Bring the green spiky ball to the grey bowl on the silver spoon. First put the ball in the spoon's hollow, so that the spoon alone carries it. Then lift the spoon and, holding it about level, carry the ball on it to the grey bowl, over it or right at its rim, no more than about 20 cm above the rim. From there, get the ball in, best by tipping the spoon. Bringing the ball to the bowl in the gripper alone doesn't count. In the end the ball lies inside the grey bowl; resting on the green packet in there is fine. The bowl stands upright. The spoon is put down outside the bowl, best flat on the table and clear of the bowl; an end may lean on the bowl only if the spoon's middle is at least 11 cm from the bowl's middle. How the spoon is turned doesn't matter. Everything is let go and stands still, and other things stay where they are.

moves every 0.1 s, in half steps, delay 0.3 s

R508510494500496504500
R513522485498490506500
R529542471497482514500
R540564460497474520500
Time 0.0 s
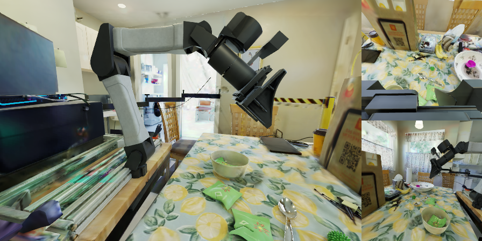C511 R550518335574565483480498402074

R540568464497472520500
R541570468497468520500
R541566470497464520500
R544560466495464518500
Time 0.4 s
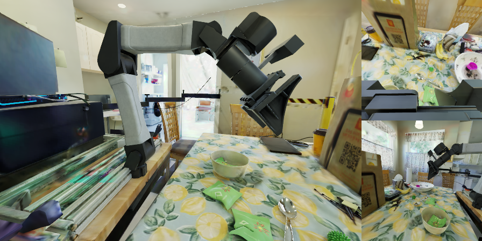C511 R554525329570570488487496401074

R542570462495464522500
R536578462497462524500
R532578466499464524500
R528580465499462526500
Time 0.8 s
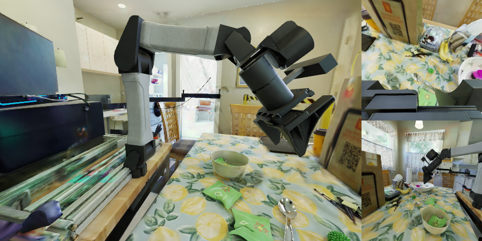C511 R561533323566575496502493400074

R524584467499462528500
R525580469499464528500
R521586469499464530500
R518588467500464532500
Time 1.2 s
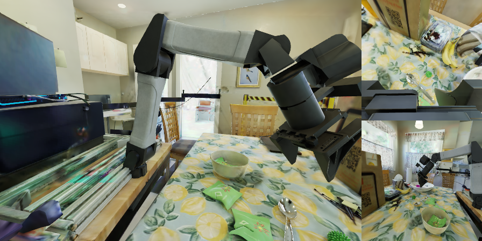C511 R569542315558581504518492402074

R515586469501466530500
R511594473501468530500
R503596482503472530500
R499590488503476526500
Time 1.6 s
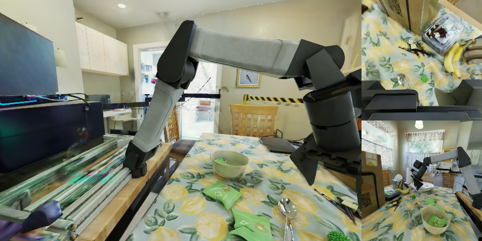C511 R577552308549587510534491406074

R494586496505482522500
R486576503505488518500
R488566507505492514500
R490560506504496510500
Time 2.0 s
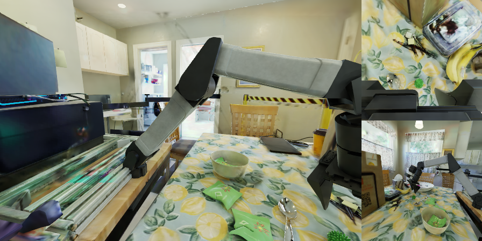C511 R581562305540590514545494411074

R492558506504496510500
R492560506504498510500
R488564509507498512500
R488566509507498512500
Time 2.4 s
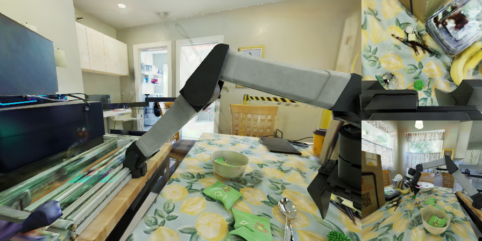C511 R581565304539591515547494412074

R486566511507498512500
R486566511507498512500
R484560511507498512500
R482556511507498512500
